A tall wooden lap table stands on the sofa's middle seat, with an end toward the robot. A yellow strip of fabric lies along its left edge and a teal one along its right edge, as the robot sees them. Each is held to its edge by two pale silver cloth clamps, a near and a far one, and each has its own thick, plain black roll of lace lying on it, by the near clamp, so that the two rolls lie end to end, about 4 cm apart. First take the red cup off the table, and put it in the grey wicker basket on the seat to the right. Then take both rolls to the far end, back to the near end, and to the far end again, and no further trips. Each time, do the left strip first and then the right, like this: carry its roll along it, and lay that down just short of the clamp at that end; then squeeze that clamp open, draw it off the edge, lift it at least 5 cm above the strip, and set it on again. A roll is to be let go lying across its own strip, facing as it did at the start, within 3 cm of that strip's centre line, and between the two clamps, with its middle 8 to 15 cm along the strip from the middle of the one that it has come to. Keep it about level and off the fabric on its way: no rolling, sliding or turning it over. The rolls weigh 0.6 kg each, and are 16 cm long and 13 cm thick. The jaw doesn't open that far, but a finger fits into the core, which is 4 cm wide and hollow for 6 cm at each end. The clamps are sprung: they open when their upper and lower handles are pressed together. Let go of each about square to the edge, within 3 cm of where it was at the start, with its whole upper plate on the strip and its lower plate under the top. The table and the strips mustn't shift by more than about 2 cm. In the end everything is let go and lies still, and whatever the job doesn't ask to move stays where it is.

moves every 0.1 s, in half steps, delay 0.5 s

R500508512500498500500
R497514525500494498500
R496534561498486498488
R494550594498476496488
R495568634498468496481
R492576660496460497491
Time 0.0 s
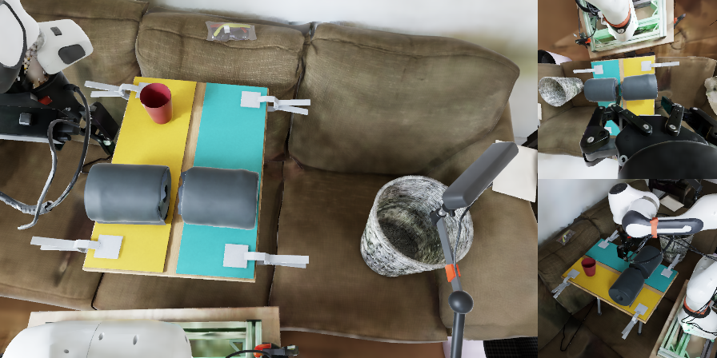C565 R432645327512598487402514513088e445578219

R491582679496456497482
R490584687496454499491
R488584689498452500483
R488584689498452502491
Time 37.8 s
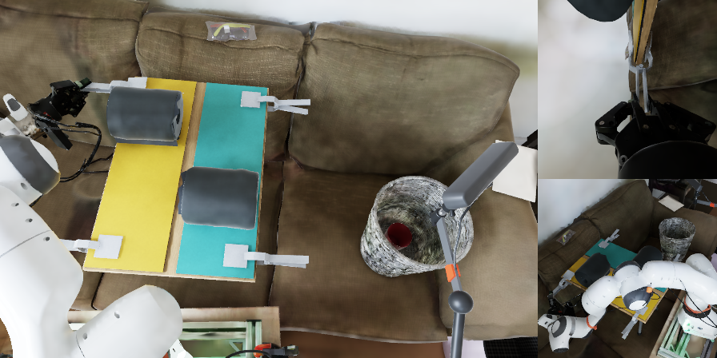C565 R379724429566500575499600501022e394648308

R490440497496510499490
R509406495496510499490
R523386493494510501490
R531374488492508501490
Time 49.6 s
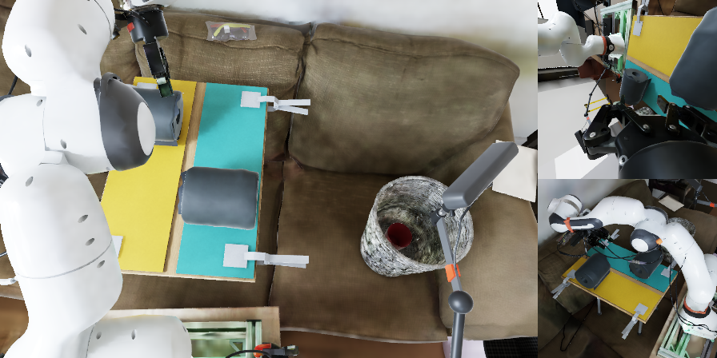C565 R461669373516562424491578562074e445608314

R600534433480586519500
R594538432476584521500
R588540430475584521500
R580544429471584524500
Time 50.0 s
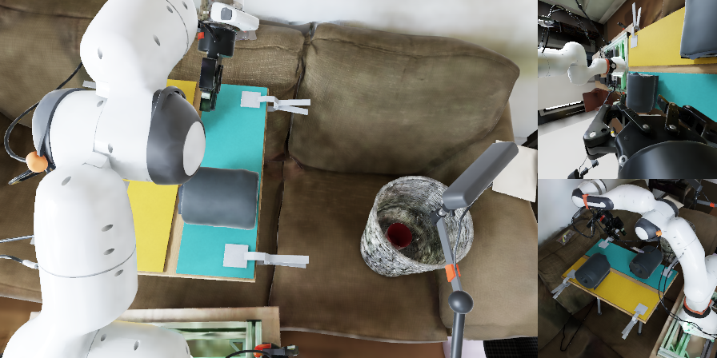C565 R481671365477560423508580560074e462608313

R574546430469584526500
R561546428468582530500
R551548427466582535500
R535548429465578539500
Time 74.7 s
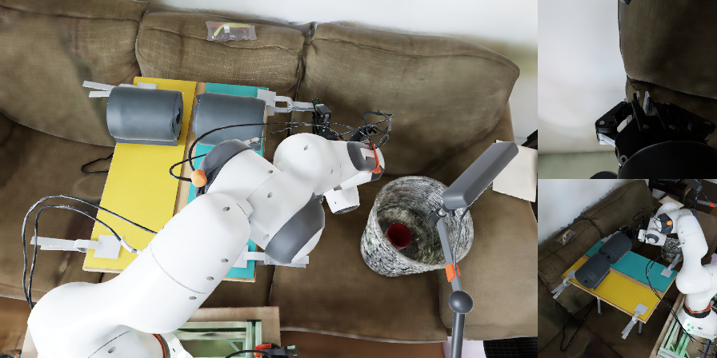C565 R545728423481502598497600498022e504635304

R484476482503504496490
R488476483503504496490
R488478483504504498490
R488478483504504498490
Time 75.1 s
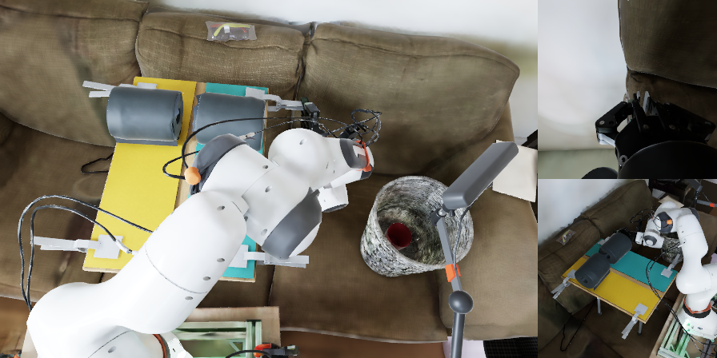C565 R538728424480501598497600498022e503632305

R488482483
R488492485
R490500487
R495504493
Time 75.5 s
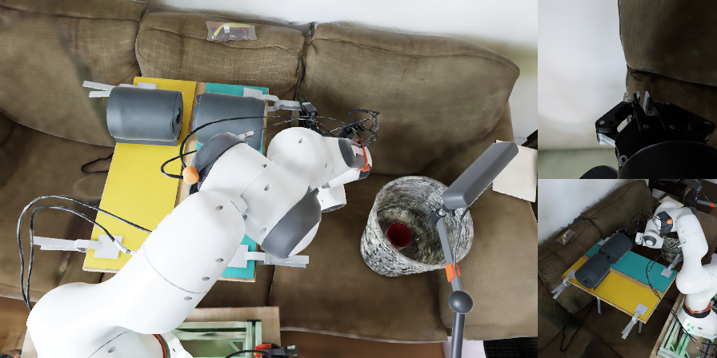C565 R538727424481501598497600498021e502631304

R499506496
R502504500
R504502501
R504500503
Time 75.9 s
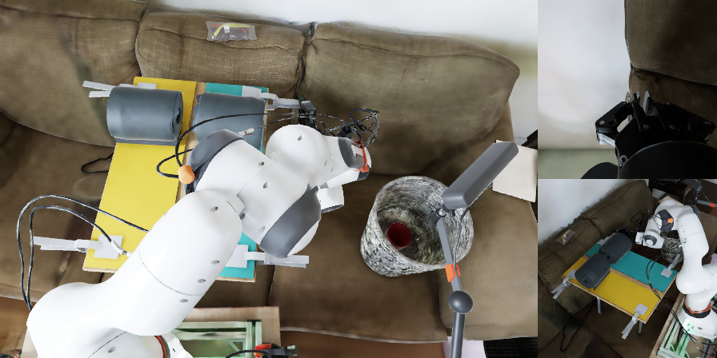C565 R536724422482500598499600499021e501628304

R504502503
R502502504
R502502504
R502502504
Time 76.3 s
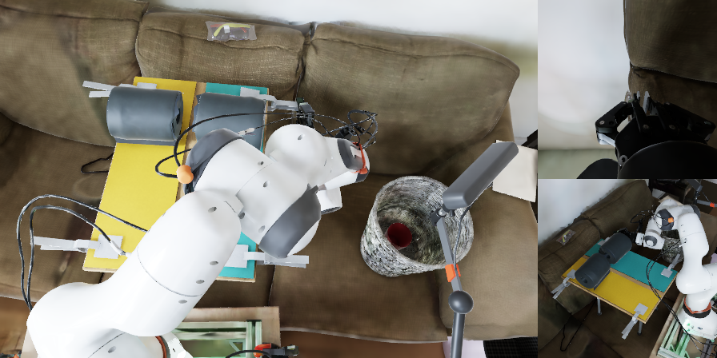C565 R536725421482500598498600499021e501627304

R502502504
R502502504
R502502504
R502502504
R502504504
R500504502
R500506502
R500506500
R500504500
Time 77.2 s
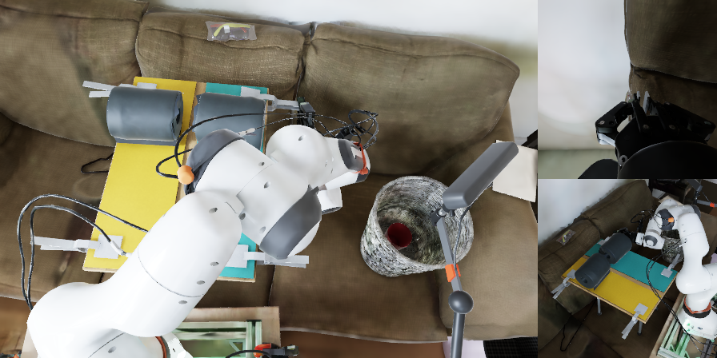C565 R536724421482500598498600500021e501627303

R500502500
R500500500
hold
hold
R498500500500498500540
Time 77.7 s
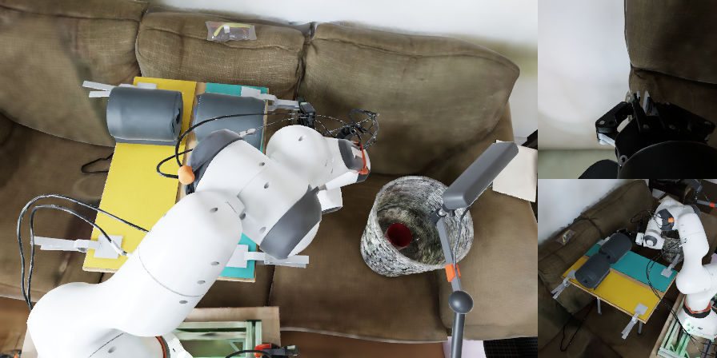C565 R536725421482500598498600500021e502628303

R498500500500498500540
R498500500500498500540
R498502498500498500540
R498502498500498500533
R498500500500500500524
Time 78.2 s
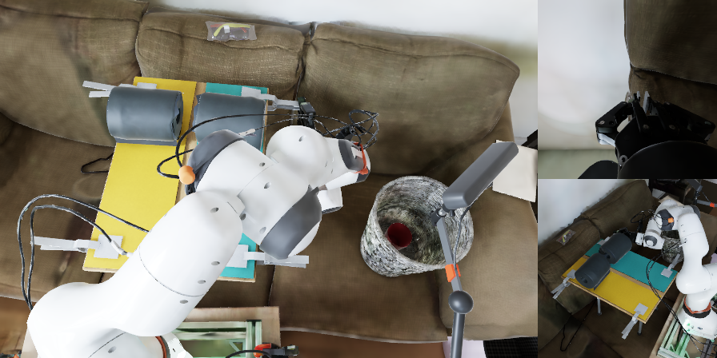C565 R537725422482500598498600500022e502628304

R502502484500500500516
R504502469500500500507
R509502442
R510504420
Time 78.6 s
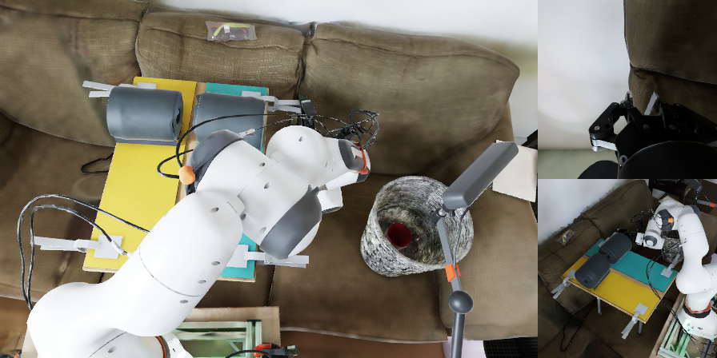C565 R536725422482500598498600500058e502628303

R504492419497492494500
R497476426496486486500
R483448446496470472500
R471426459495458460500
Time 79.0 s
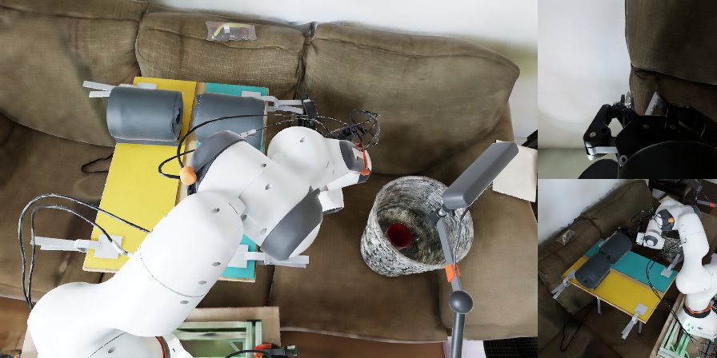C565 R538724420482499598498600501074e503628302

R456410473496444450500
R452402484495436444500
R443404493497432442500
R437408500497430442500
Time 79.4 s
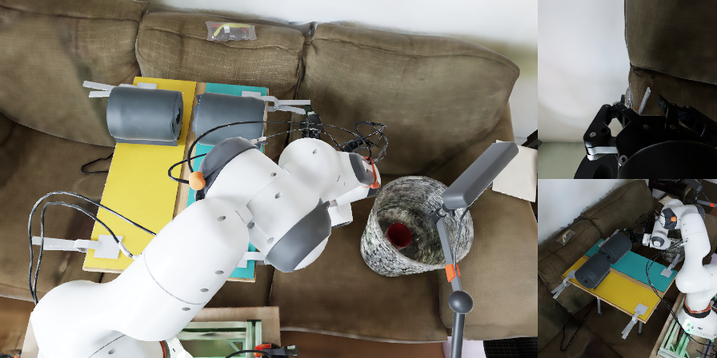C565 R539724410474499597501600501074e505626299

R430414503499428444500
R426420503501428443500
R418424502503426445500
R411426501503426447500
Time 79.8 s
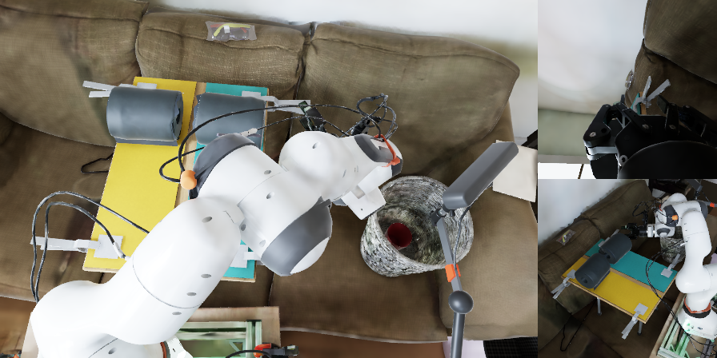C565 R533711406446510584525597505074e503620298

R403430500506424449500
R397432499506424449500
R391436498506424451500
R387440496506424451500
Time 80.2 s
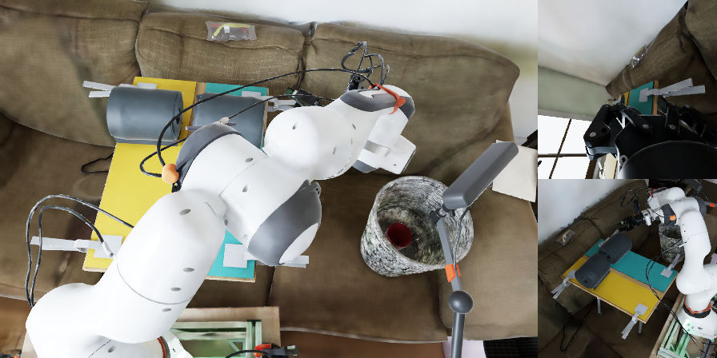C565 R520697406422531554548585521074e497616300

R382444493506422453500
R380446489506420455500
R377452487505420457500
R377454487505420459500
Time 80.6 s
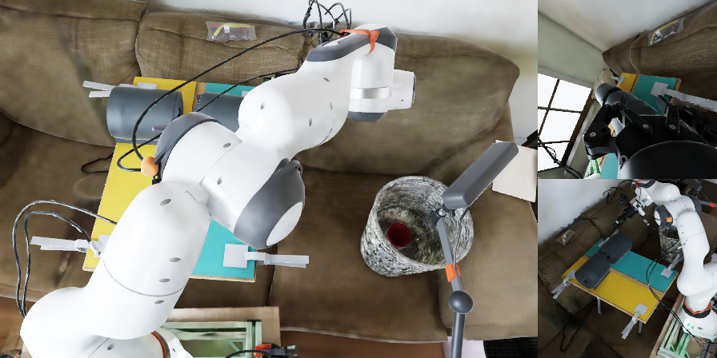C565 R504688406417551522555572542074e489613305

R377460485503418461500
R377462483503418463500
R379464483503416463500
R379466483504416465500
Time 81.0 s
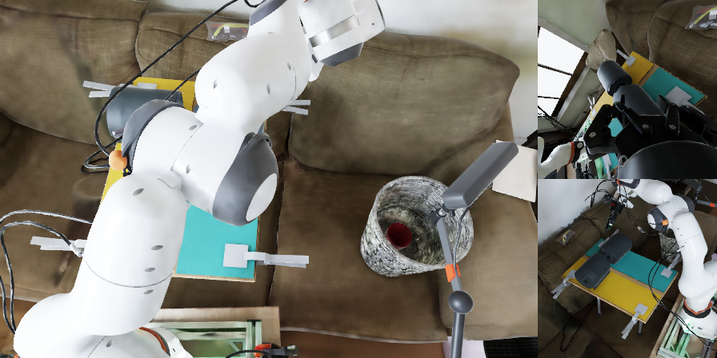C565 R488682405426567494550561561074e480612309

R379468481502414467500
R379470481500414470500
R380474479498412470500
R381478481496412470500
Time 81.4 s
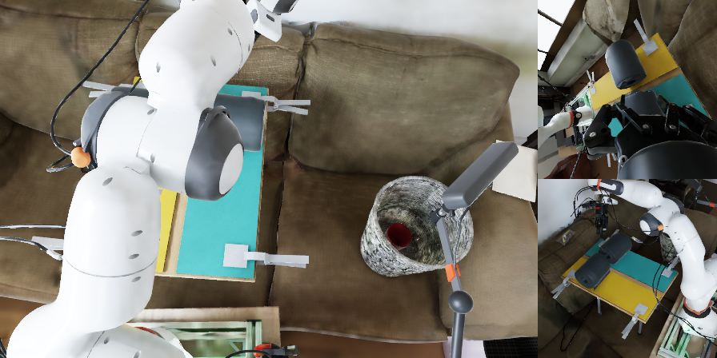C565 R470678402450580468533552578074e467611314

R383482481494412470500
R383486481490412471500
R387494480486412470500
R389500482484414468500
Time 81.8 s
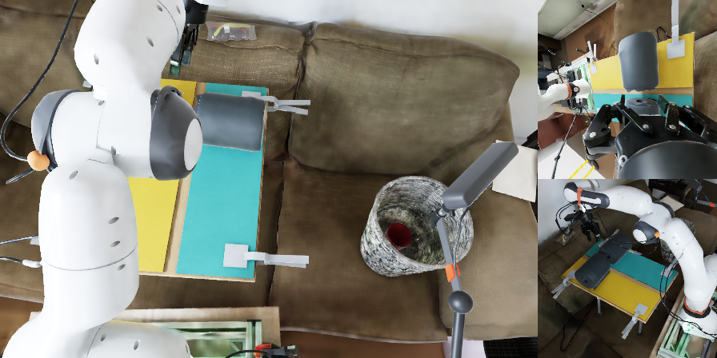C565 R452675400484587453508549587074e452611316

R391508484480414466500
R393514483475416465500
R399520483471418461500
R405526484469420460500
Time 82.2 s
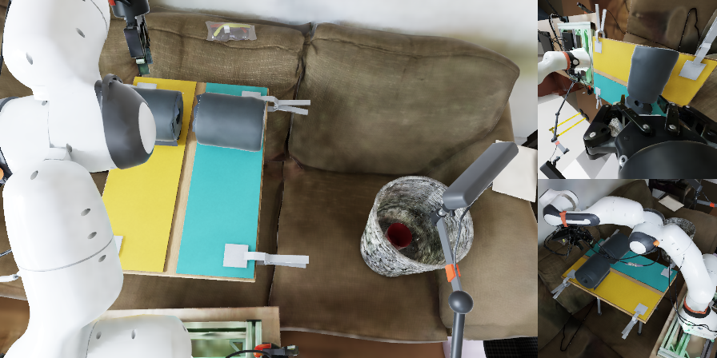C565 R436673397522584451480553582074e436612316

R415534485466424454500
R423538484461428450500
R437546484459432447500
R446552487456436443500
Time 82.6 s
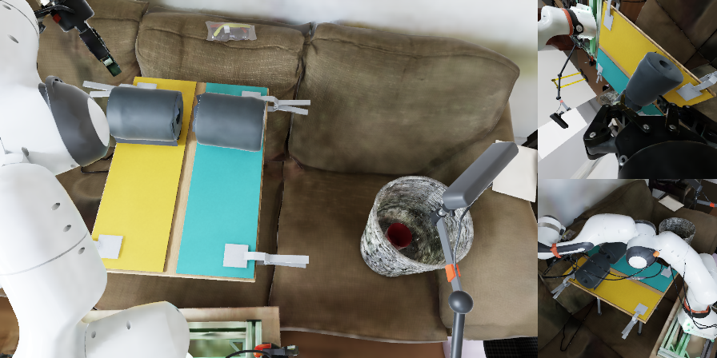C565 R418676394562569462461568561074e418617313

R462556489456440441500
R473558491458444439500
R487554494461452445500
R496548499464458452500
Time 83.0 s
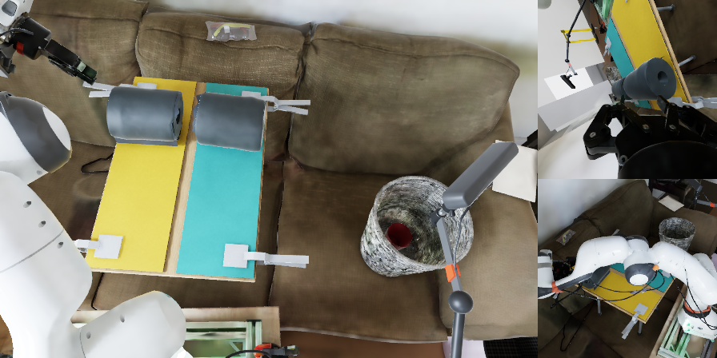C565 R407682393588544481464586535074e404625309

R504536501471470465500
R510522503477478475500
R506508501482486486500
R502498502485490494500
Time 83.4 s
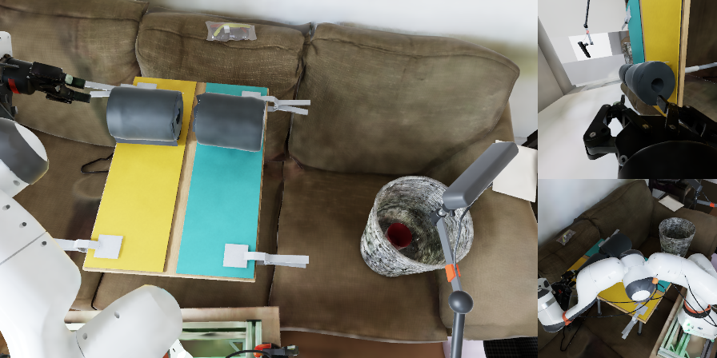C565 R403691392599517498484598515074e396632306

R496494501488494498500
R492494499488494500500
R492494497490494501500
R490496497490494501500
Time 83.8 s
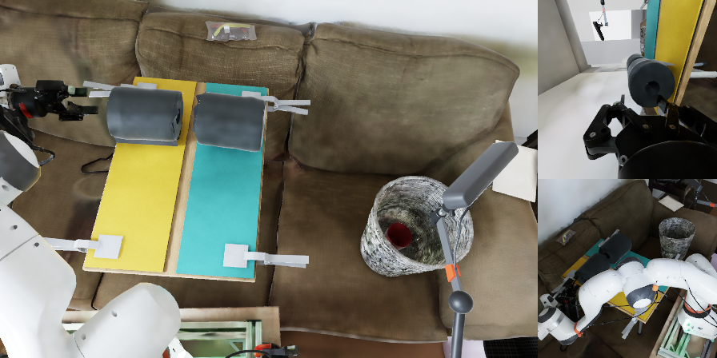C565 R405697392600500509499600505074e393636304

R493496495492496501500
R497496494494498501500
R501496494
R503498496
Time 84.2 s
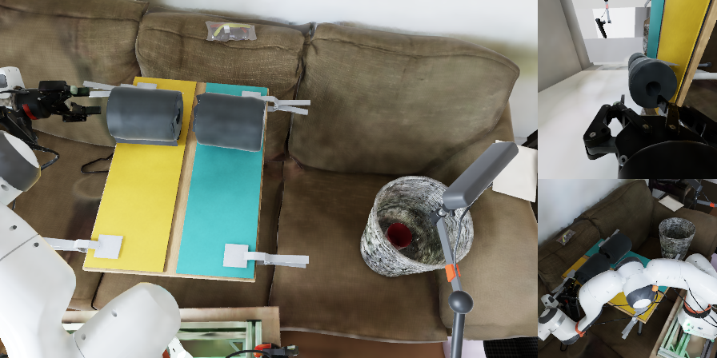C565 R405697393600499510501600503074e393636304

R503500496
R501502496
R501506496
R500506498
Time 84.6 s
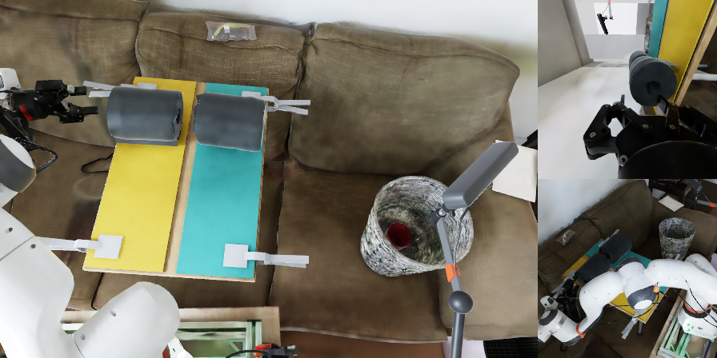C565 R404696393599499512501600500074e392635303

R500504500
hold
hold
R510500499502504502500
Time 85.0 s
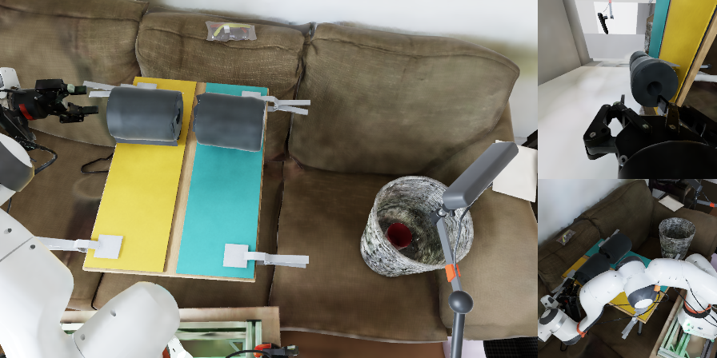C565 R404695392599499512501600499074e392634303

R520498497502508500500
R534496496502510500500
R544496496502514500500
R550496494502514500500
R551496491502514500500
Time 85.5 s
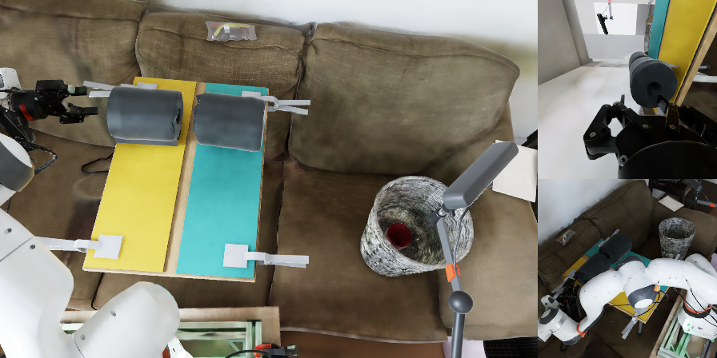C565 R404696392599500511500600499074e392634303

R547494490502512500500
R545494488502510500500
R541494489502508500500
R539496489502506500500
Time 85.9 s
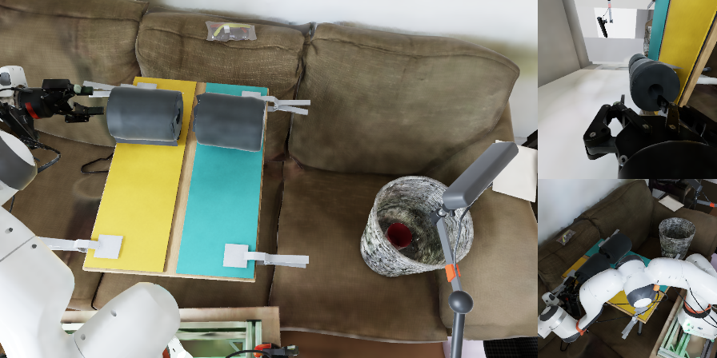C565 R409696393600500507500600499074e394633304

R537498491
R535500493504504501500
R530500494
R526500497
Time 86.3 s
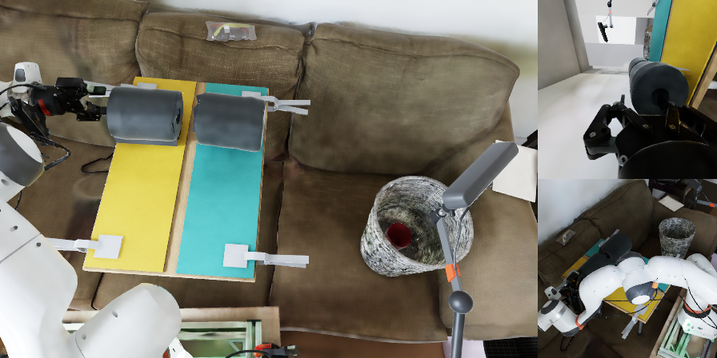C565 R416696392600500501500600498074e396632306

R518500496
R510500497
R505500495
R502502498
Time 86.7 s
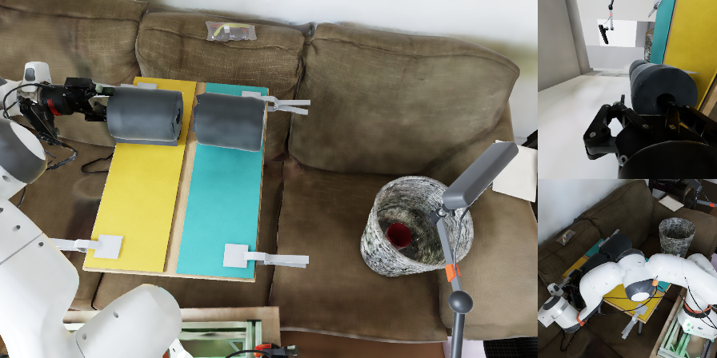C565 R421695392600499499501600498074e398630306

R502502498504500499460
R502500498504500499460
R502500498502500500460
R502500498502500500460
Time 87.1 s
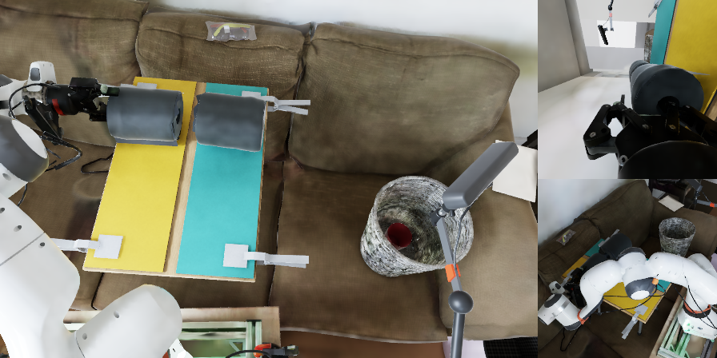C565 R423695392600500499500600498074e398629307

R500500500500500502460
R500498500500500500460
R500482500500500500460
R500468502500500500460
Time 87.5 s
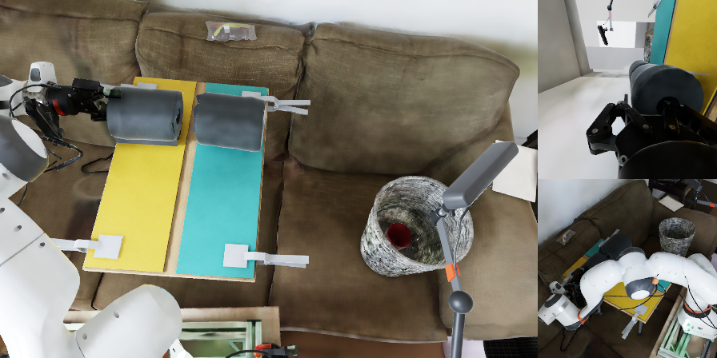C565 R423696391600500499500600499049e398629307

R500454502
R500444502
R500448502
R500456500
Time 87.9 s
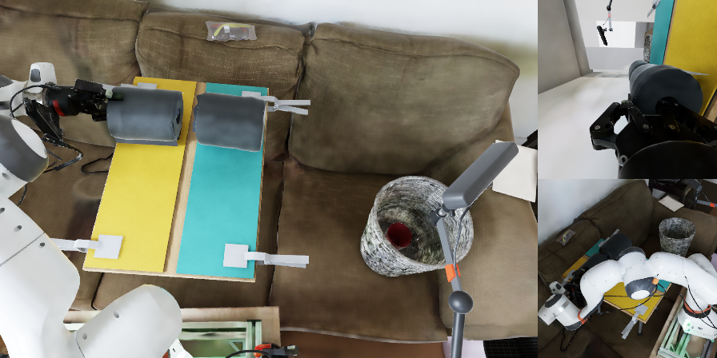C565 R423696391600500499500600500046e399628307

R502466500
R502472500497500494490
R502474502497500494490
R500474502497500494490
